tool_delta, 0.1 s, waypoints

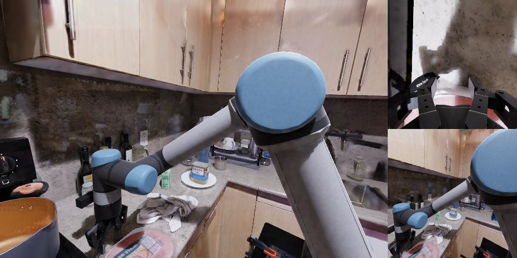R -246 458 438, 0 100 0, 35 0 94, 50. Camera 483, 1 16 99, 100 -6 0

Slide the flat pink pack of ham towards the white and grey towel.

R500500502500500500500
